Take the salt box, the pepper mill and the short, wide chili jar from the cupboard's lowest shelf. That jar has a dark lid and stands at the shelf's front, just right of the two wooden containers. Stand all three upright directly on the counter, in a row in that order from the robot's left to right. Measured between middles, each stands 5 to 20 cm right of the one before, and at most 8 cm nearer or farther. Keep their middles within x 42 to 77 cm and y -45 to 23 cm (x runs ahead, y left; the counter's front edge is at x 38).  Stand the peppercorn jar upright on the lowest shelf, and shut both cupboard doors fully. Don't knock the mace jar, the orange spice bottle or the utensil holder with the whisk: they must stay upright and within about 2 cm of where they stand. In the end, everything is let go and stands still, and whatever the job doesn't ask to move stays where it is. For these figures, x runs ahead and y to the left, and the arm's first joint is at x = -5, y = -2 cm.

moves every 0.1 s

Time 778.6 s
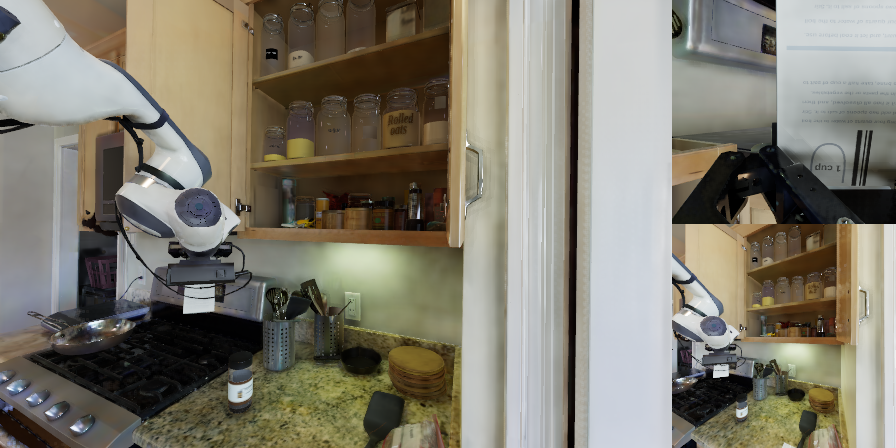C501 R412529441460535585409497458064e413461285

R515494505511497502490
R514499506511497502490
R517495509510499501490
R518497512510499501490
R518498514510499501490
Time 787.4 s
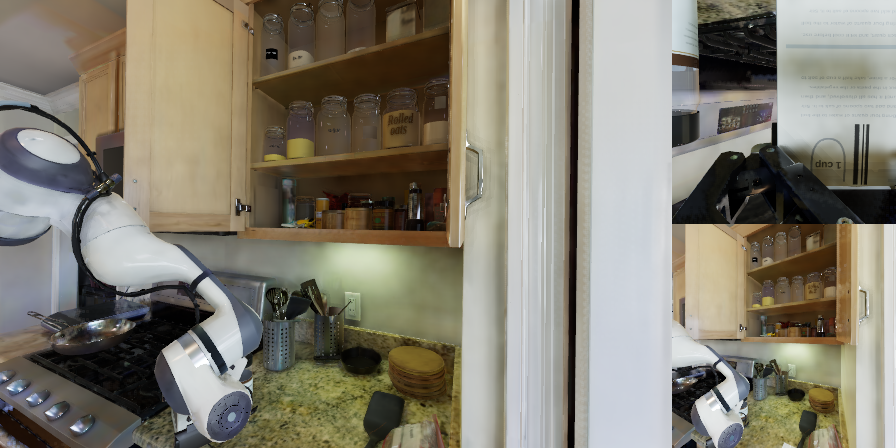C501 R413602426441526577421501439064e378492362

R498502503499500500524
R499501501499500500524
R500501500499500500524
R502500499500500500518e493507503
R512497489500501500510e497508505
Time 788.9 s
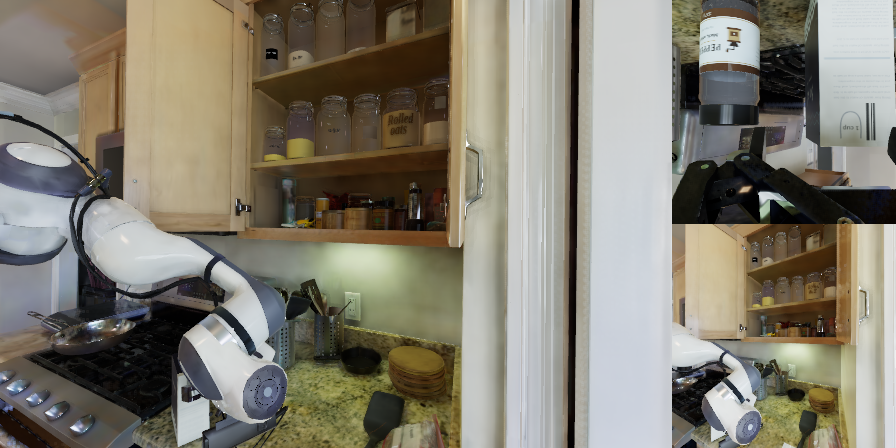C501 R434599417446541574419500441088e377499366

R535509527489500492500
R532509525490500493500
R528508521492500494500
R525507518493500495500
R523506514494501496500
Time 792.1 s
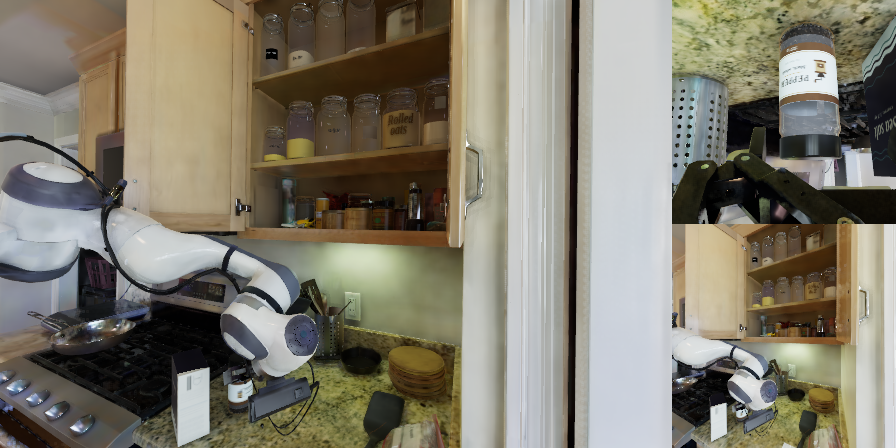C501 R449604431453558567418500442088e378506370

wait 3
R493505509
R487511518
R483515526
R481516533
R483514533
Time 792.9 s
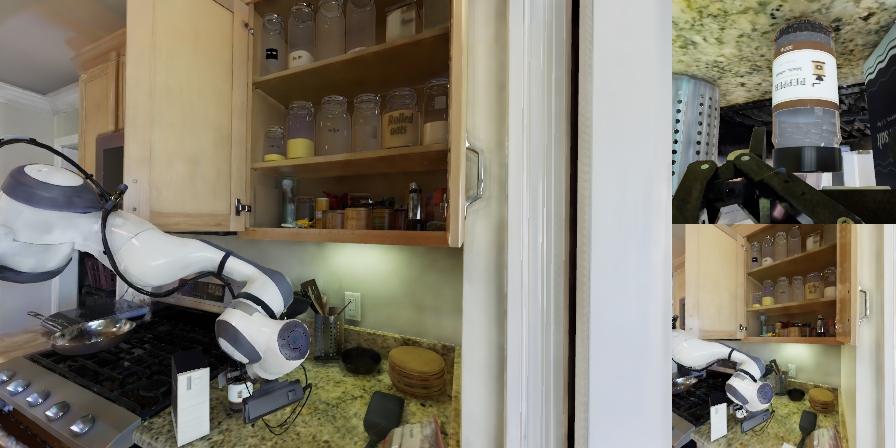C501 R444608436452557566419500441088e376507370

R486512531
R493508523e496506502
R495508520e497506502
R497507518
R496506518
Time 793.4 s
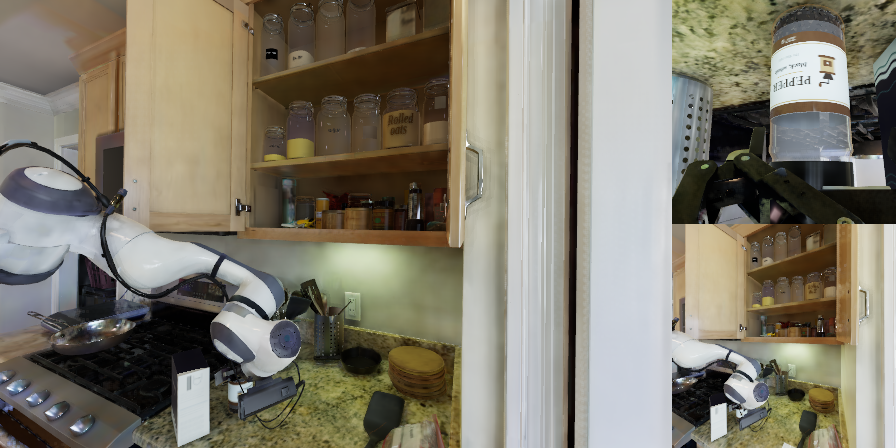C501 R439611442452558566420501440088e374507370

R497504516
R498504515
R498504514
R498505514
R497506514
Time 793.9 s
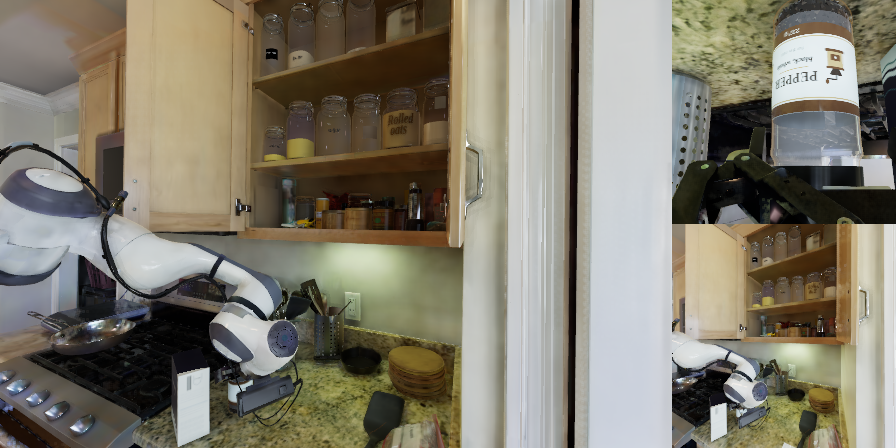C501 R437612445452557566420501441088e374508370

R497506514
R498505511
R500504509
R502504507
R503504506
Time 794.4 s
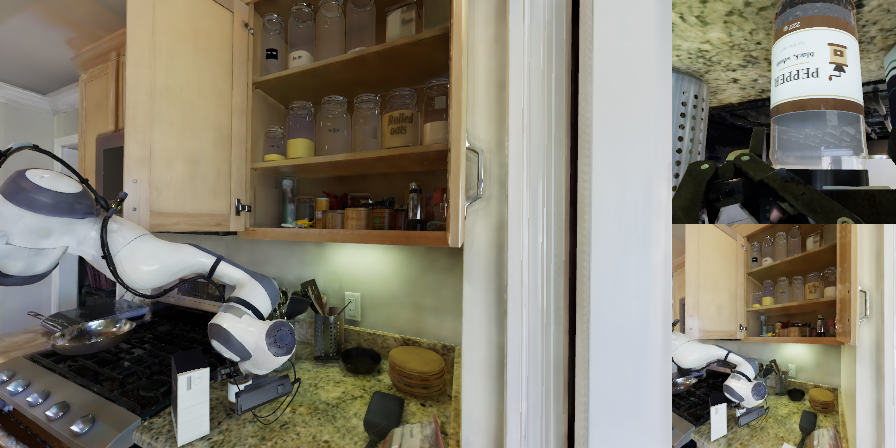C501 R436612447452557566420501441088e373508370

R503504506
R503504506
R502504505
R502505503
R502505501
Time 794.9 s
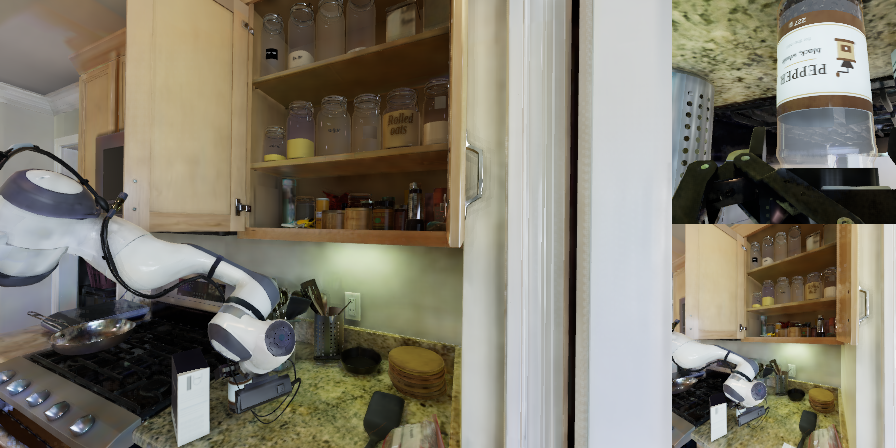C501 R436612449453557567418500442088e373508370

R501505500
R501503499
hold
hold
R500498500
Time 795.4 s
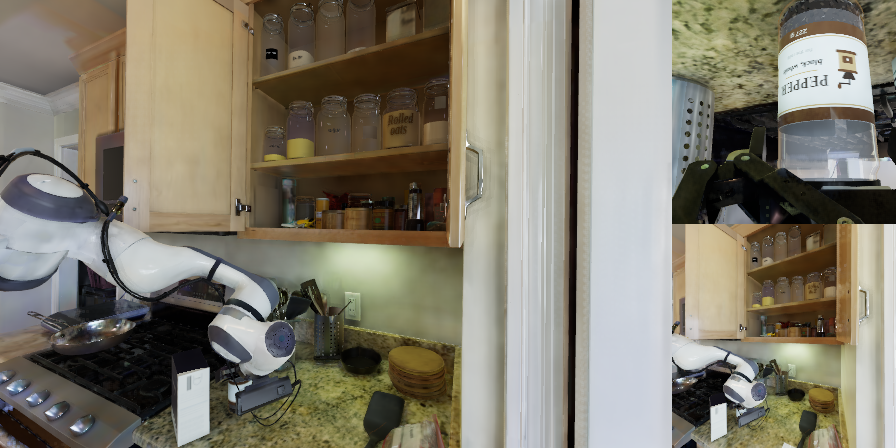C501 R436614449453558567418500442088e373510371

R500497500
R500497500
R500498499
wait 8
R499499499500499501460
R499499499500499501460
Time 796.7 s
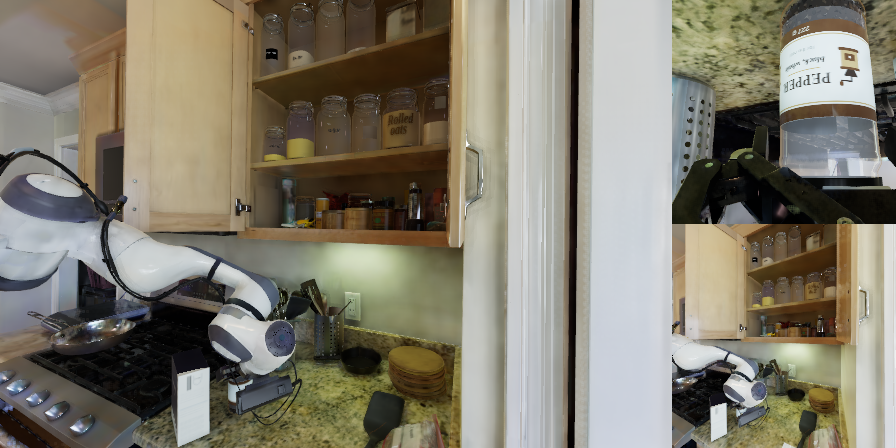C501 R437613449453558567418500442085e373510371

R499499499500499501460
R500499499500499500460
R500500499500500500460
R500500499500500500460
R500500499500500500460
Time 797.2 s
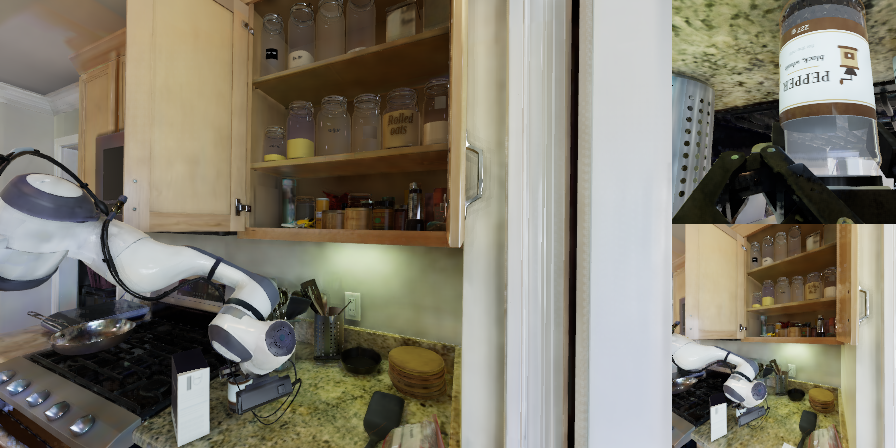C501 R436613449453558567418500442064e372510370

R500500499500500500460
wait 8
R500485500
R500470500
R501449503500502500490
R500433506501505501490
R499420509501508502490e490444466
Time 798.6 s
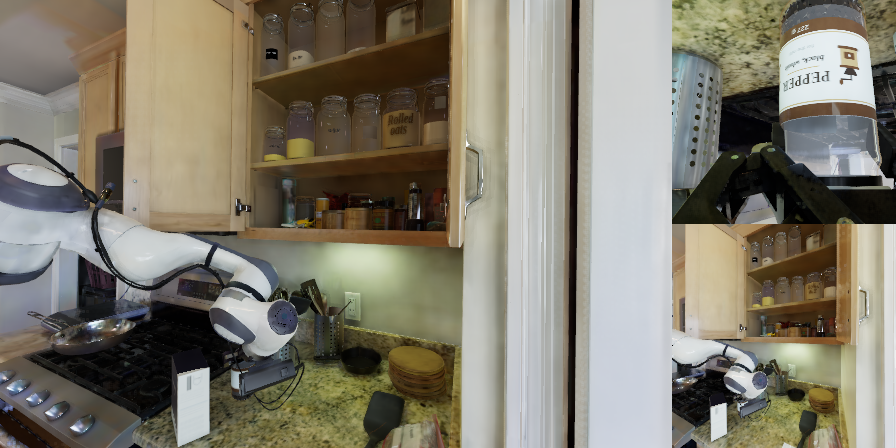C501 R438601449454559566418501443064e370505367

R498415510502510502490e490439460
R500414511502512502490
R501413511502513502490
R501415511501514502490
R501416511501514502490e491454453
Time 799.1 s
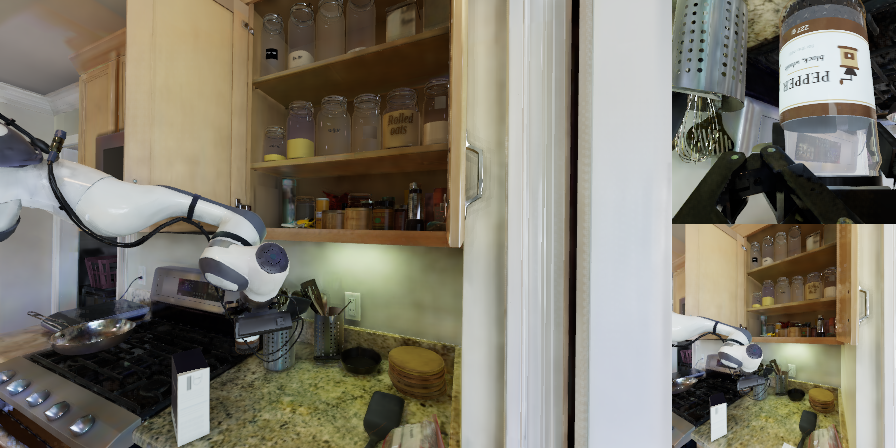C501 R440570453464559572411501455064e364490355

R501418512501513501490e492459455
R501418513502512501490
R503416514502511502490
R504415516502511501490
R505413519501510501490
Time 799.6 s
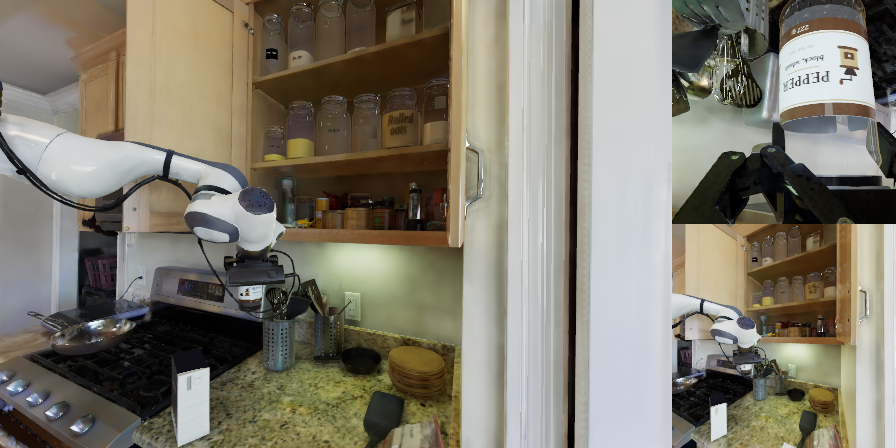C501 R442542455474558577405500468064e359481343

R504413520501510500490e500483477
R504412521501509500490e503485481
R503411522502509500490
R503409522502508500490
R502432519502506500490
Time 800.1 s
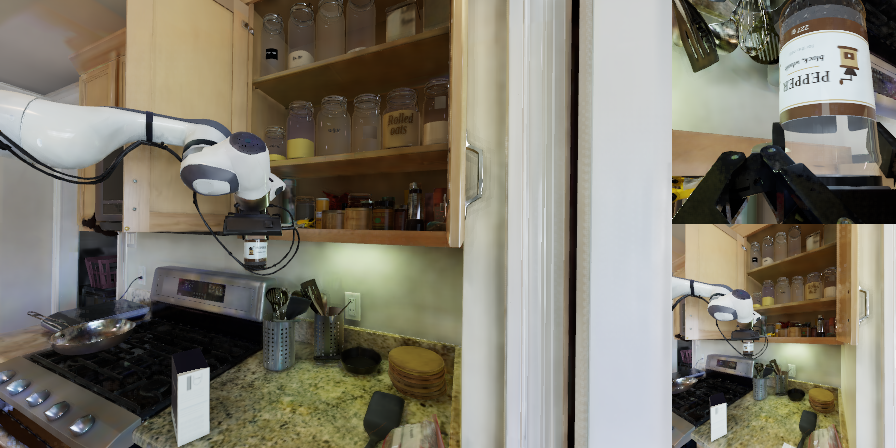C501 R444513459483559579402499479063e357478339

R501431519502505499490
R501429521502505500490
R502418524502506499490e519488497
R501433521502505499490e518489497
R499436532503504499490
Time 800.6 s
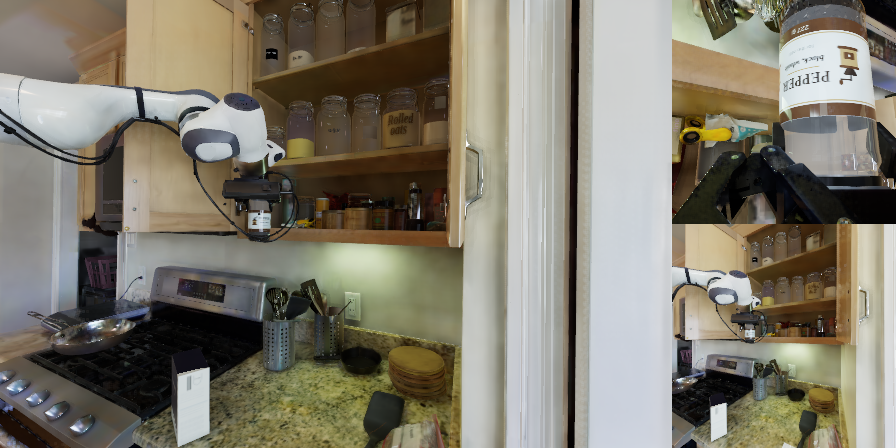C501 R446493463490560580401500487063e360477339

R497439543503503500490
R495450555503502500490
R493460561
R492470558502501499490
R491477558
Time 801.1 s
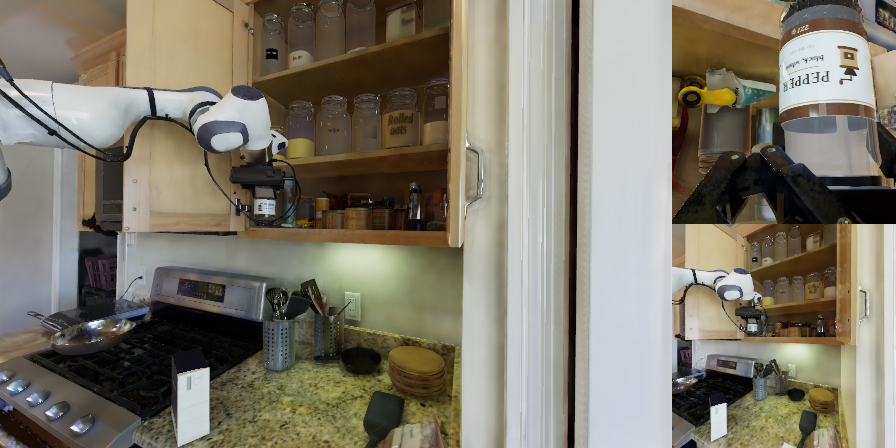C501 R446483477492559580400499490063e368478346

R489481559
R489485555
R489489557e531516527
R489492557e532519528
R489493555
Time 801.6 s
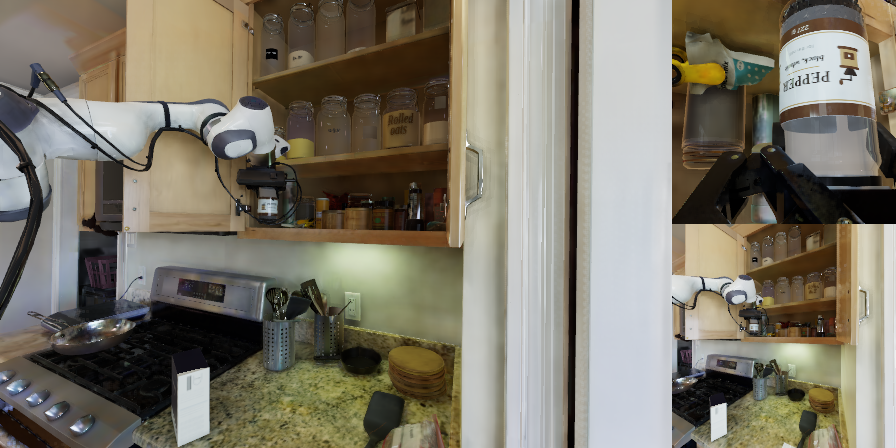C501 R445481493491559580401498490063e377482353

R491493543
R492496538
R491498535
R490500533
R490501532
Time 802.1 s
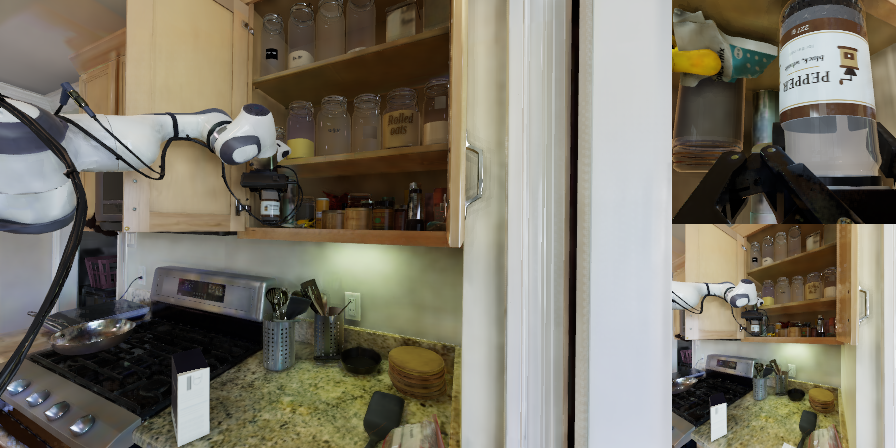C501 R445483501492560580400500491063e383486358

R490501529503500500490
R490499525503500500490
R490500522503499500490
R490501519503499500490
R490503518504499500490
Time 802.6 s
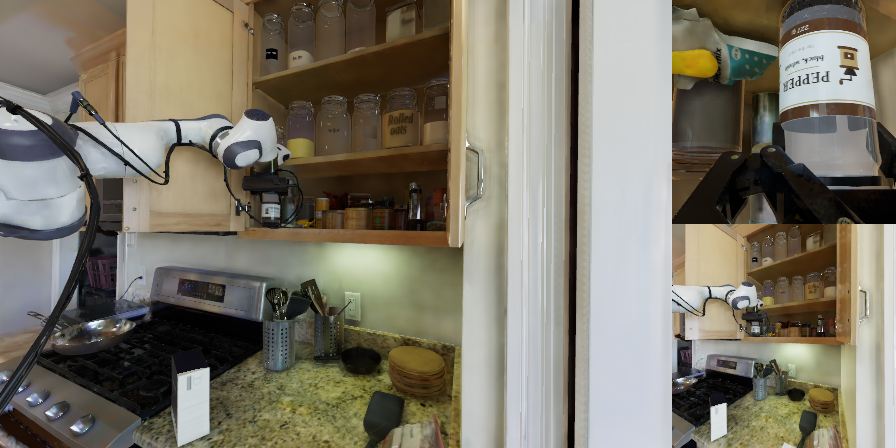C501 R445485504492560580400500491063e385488361

R490504518504500500490
R490504517503499500490
R490504516
R490504515
R490504515
R490504515
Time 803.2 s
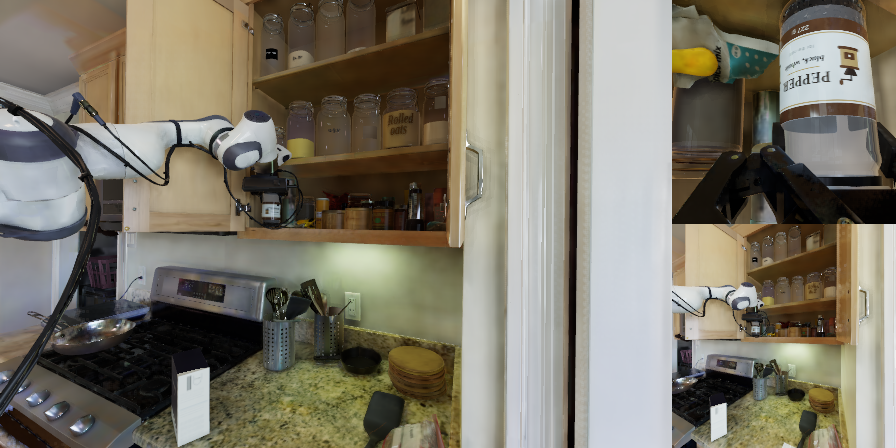C501 R444485505493559580400499491064e385489361

R490504515
R491504513
R494504510
R498502506
R500502502
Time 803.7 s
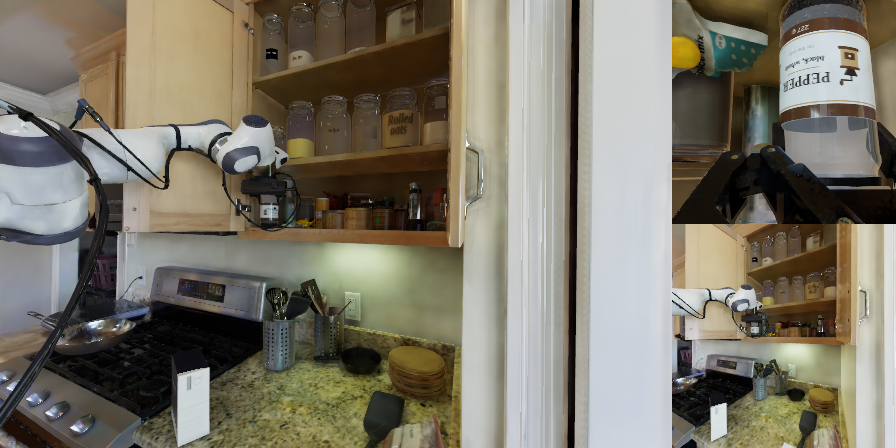C501 R442485509492557582401500490064e386490362

R501502500
R501502499
R501502498
R501502498
R501502498499501500525
R500501498499501500525
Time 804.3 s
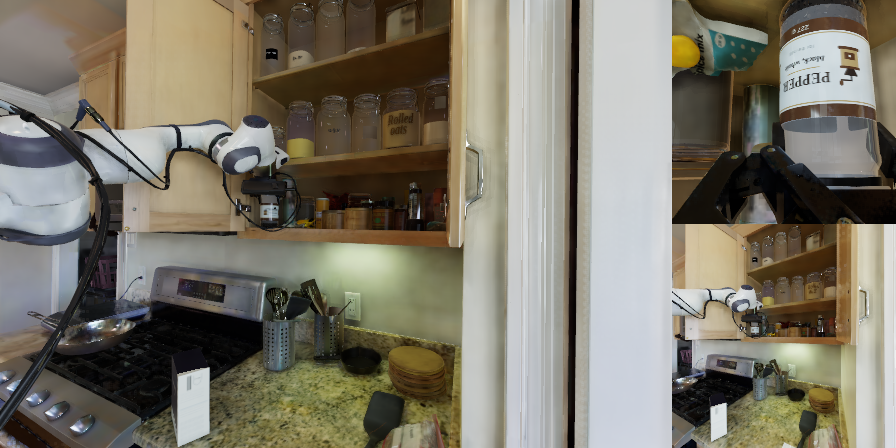C501 R442485509492557582401500490067e386490362

R500501498499501500525
R500499498500501500518
R501494482500500500510
R503491467
R502491464
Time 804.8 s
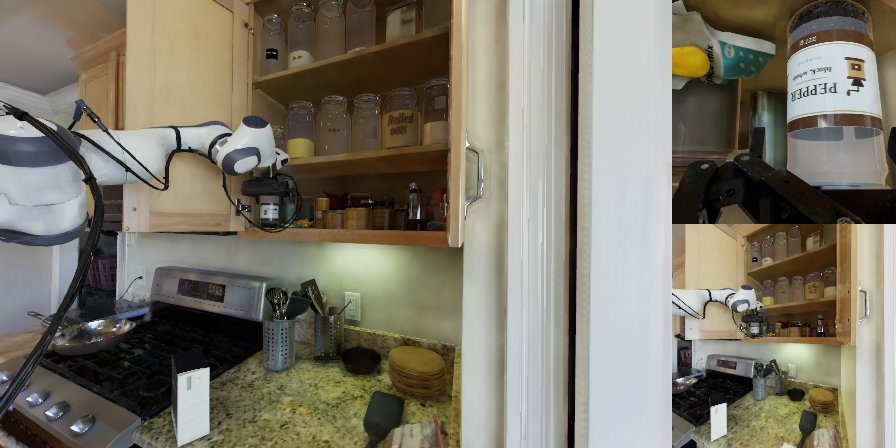C501 R444486507494558581400501492088e384490361

R498490455
R497492449501499501500
R497494448
R499496444501500502500e473464455
R503498443501501503500e476465453
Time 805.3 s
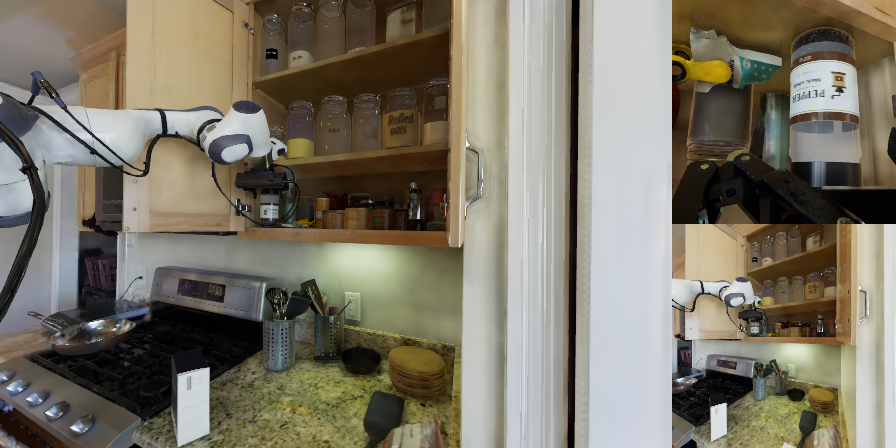C501 R446482493498558581400503495088e374483353

R506499442501502503500
R504502454501501503500
R513504460502502502500
R524505465502504502500
R533504465502507501500
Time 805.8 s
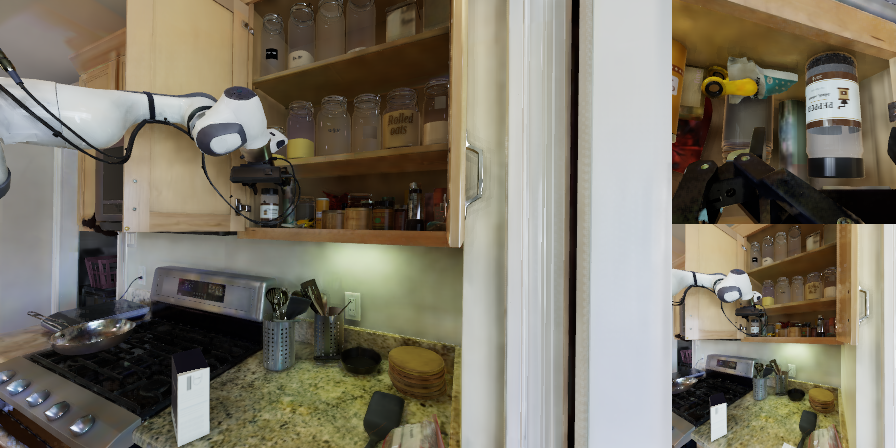C501 R452481478502558582400501502088e369477344

R527503471502505501500
R529502473502505501500e504486482
R532502475502506500500e507486484
R537501475502507500500
R529501478502505501500
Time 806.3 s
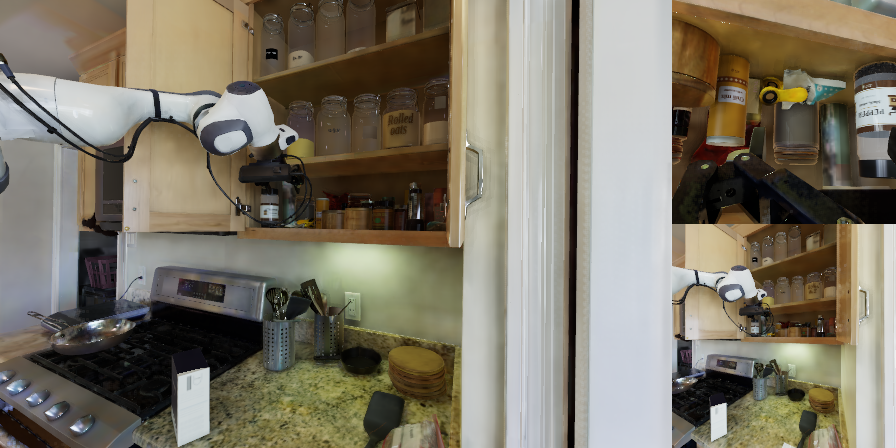C501 R465481470512557581401503513088e369476343

R532500478502506502500
R536500478502507502500
R542500476502508501500
R534501479502507502500
R535501479502507502500
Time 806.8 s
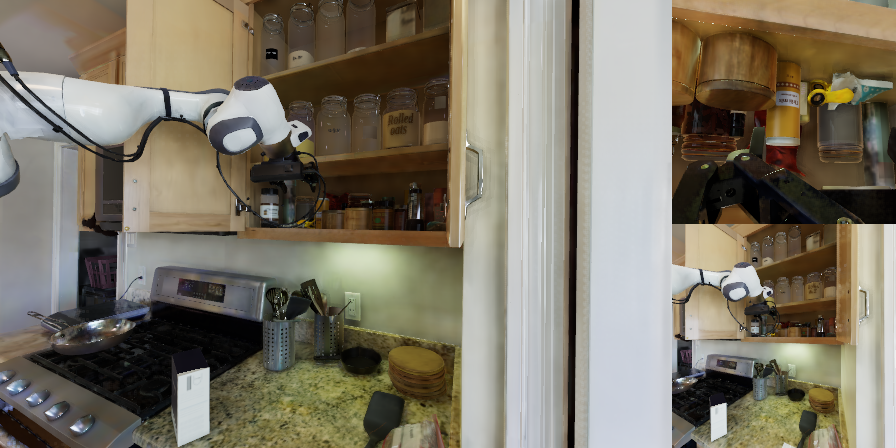C501 R478481464521556581403503523088e372475344

R536500479502508502500
R541500478503509502500
R534500481502507502500e515490491
R535501481502507501500e516490492
R536501482502508502500
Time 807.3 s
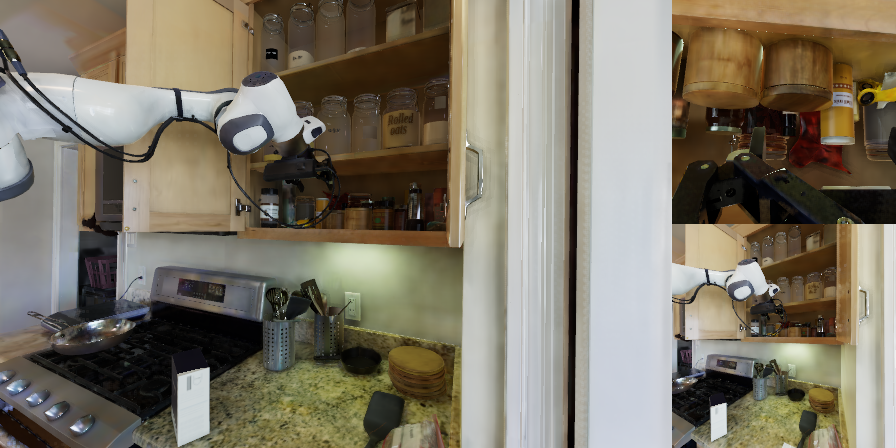C501 R492480457530554578406503534088e375475345

R540500480503508502500
R533500484503507502500
R534498484503507502500
R535496484503507502500
R540495483503508501500
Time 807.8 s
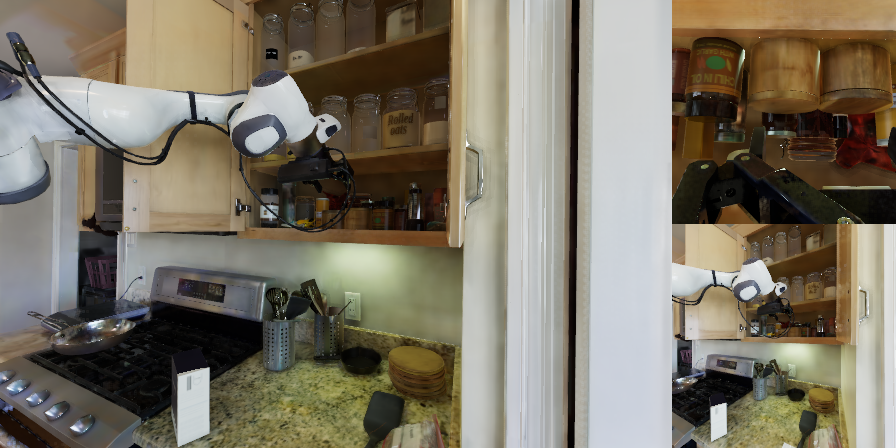C501 R505481450538553576410502544088e379476347

R533495486503506501500
R535495485502507501500e521493495
R536494485503508501500e522494495
R540494483503509501500
R532494486503506501500
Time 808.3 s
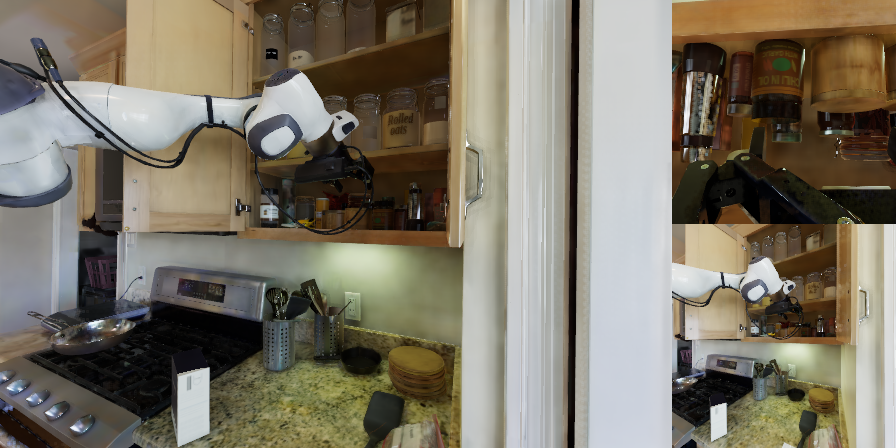C501 R521481443548552571416502555088e386476349

R534493487503506501500
R536493487503506500500
R541493487503507500500
R534494489502506500500
R535494492502505500500
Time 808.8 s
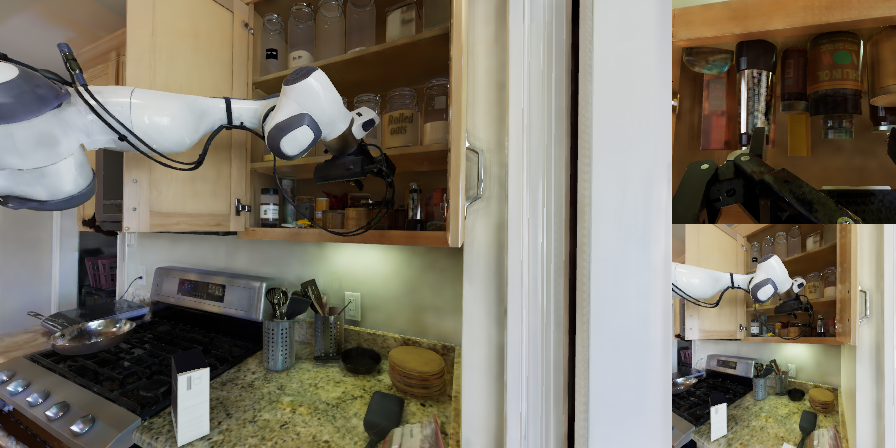C501 R535480438553551567421501562088e395478351

R533494495501505500500
R532495498501505500500
R529496499501504500500e525505502
R523496500500503500500e522504501
R519496500
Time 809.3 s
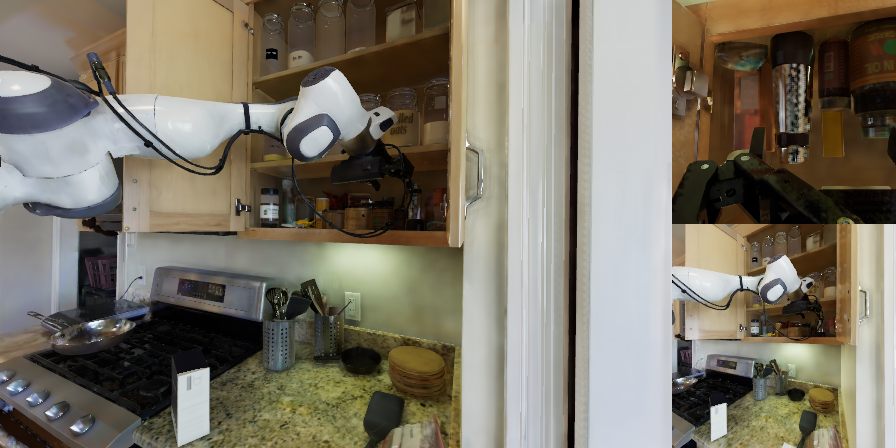C501 R546481436557551565425500566088e403480353

R515494500
R512494501501501499500
R511495501
R510496502500501500500
R510496502
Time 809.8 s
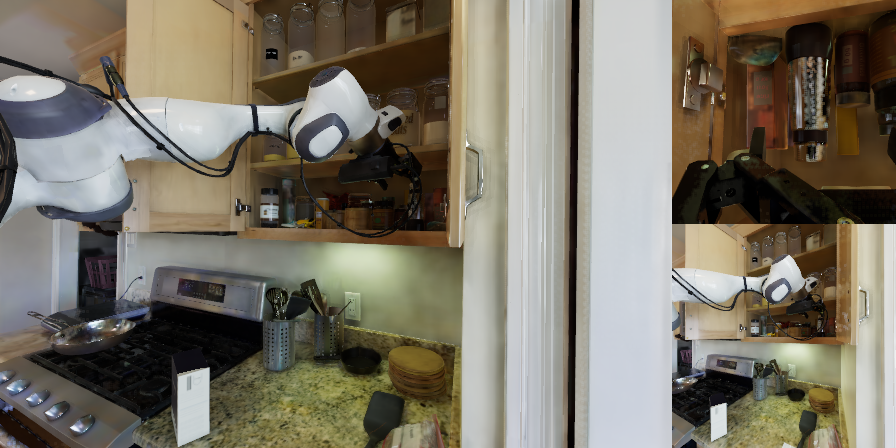C501 R550480436558551564426500567088e408482353

R509496502500501500500
R505497501
R502497501
R500497502
R499496502
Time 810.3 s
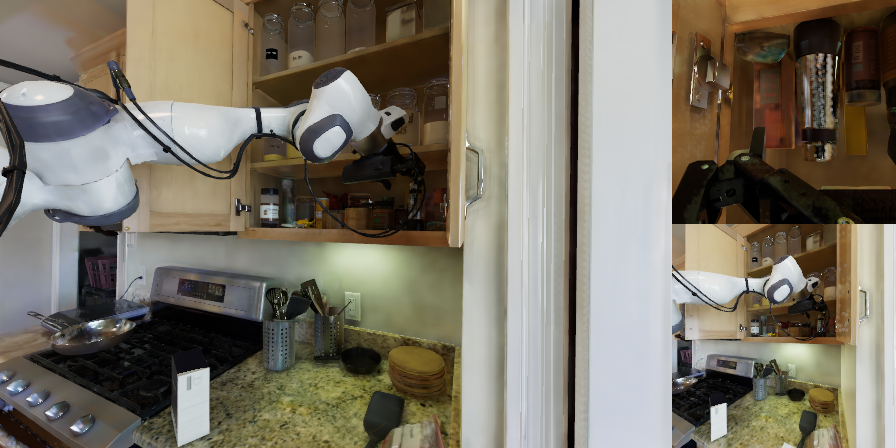C501 R552480436559550563426501568088e410483354

R499496501
R499497501
R499498500
hold
hold
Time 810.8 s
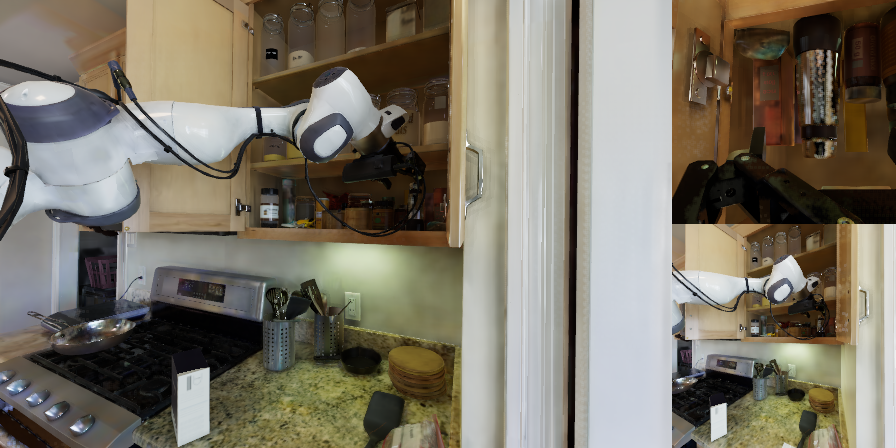C501 R553479436559550563427501568088e410483354

R498500500
R498500500
R498499500
R498499500
R498499500
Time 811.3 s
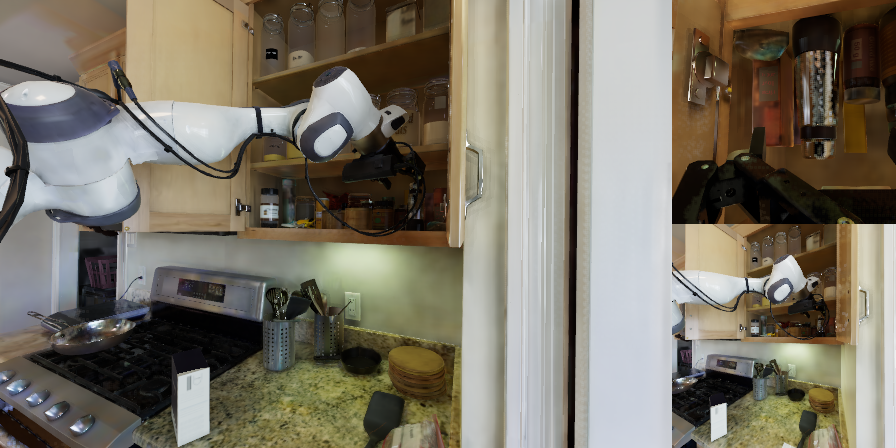C501 R552479436559551563426501568088e410483353

hold
hold
hold
hold
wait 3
R506504510
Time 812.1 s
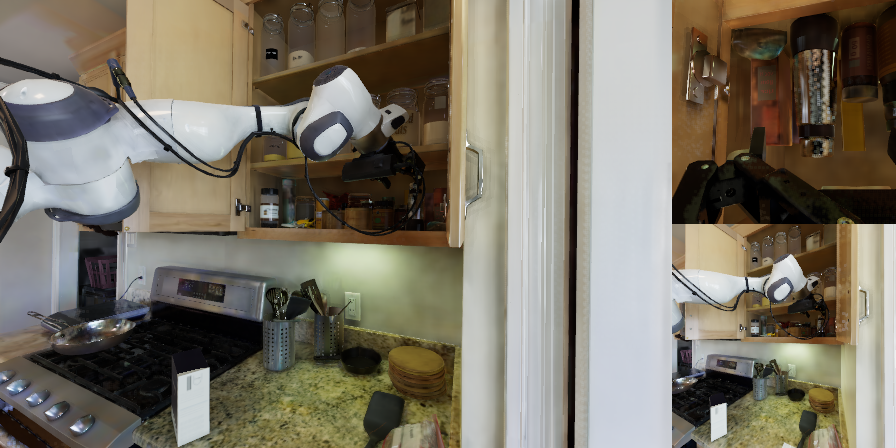C501 R552479436558551564426500567088e411483353

R512506521
R519507527
R525508527
R523508520
R522509519499502498500
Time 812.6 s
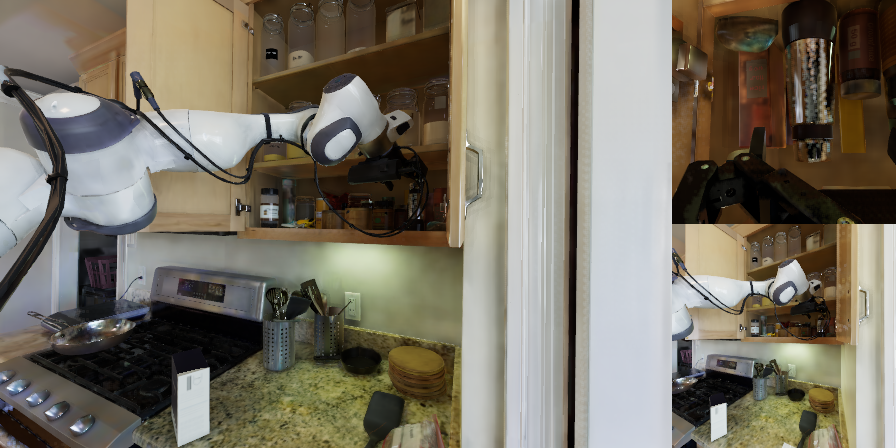C501 R555480443557551565425499566088e417486354

R520509519
R518508519
R515508516
R514509515
R513509515
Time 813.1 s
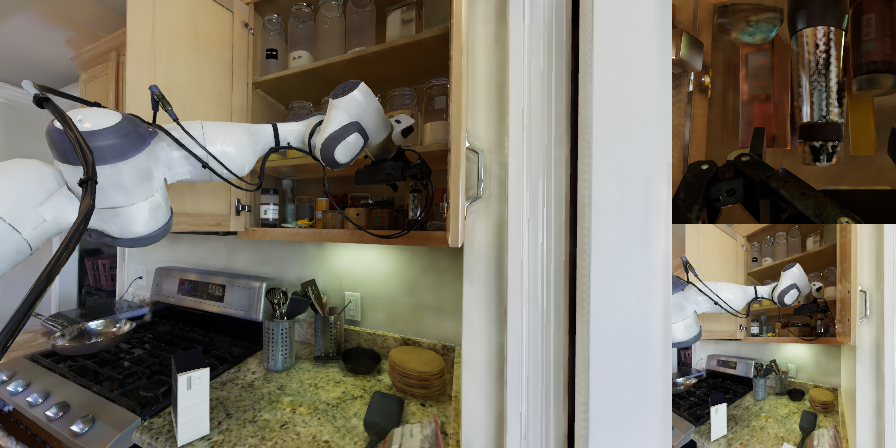C501 R560480447558550564426500567088e424491355

R513509515
R513510515
R513511515
R511511514
R509512512
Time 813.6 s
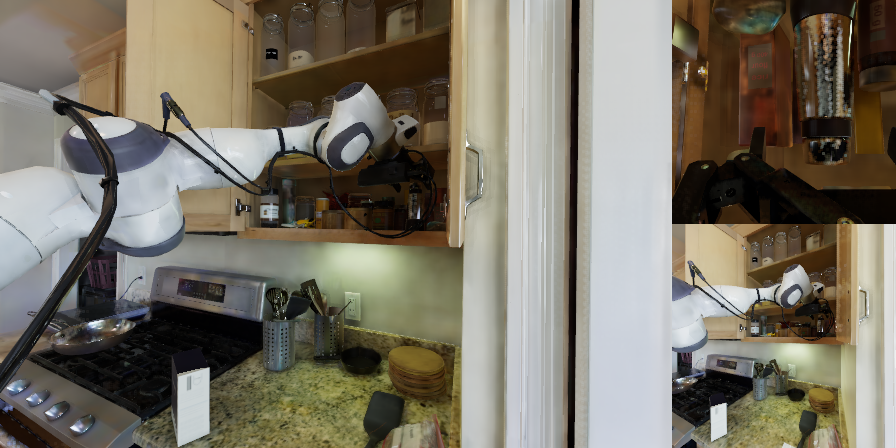C501 R563480449559550564426500567088e429494354

R507512511
R505512510
R504512509
R504512508
R505511506
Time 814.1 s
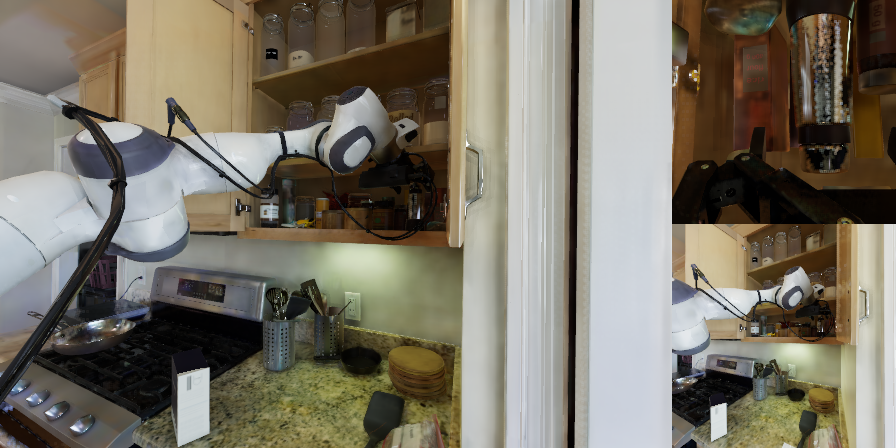C501 R563481451558550564426500567088e431496354

R504507503
R503502501
R501498499
R499496499
R499497499
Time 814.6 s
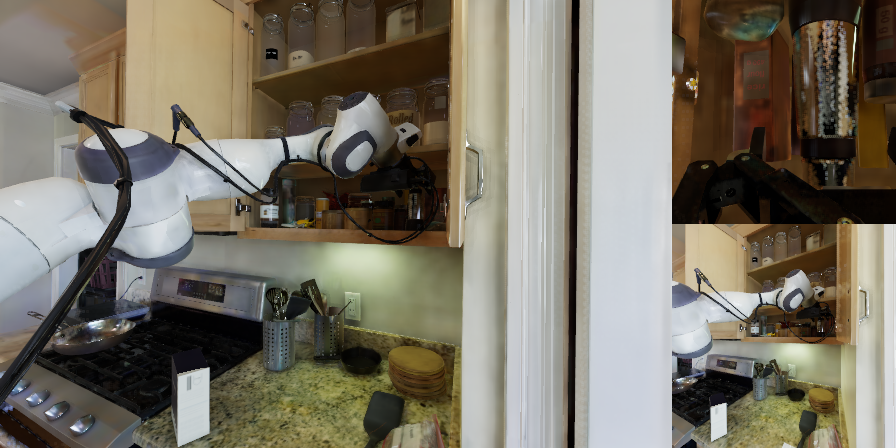C501 R564483452559550564426501567088e433498355

R499498499
hold
hold
hold
R499500499500500501460
R499500499500500501460
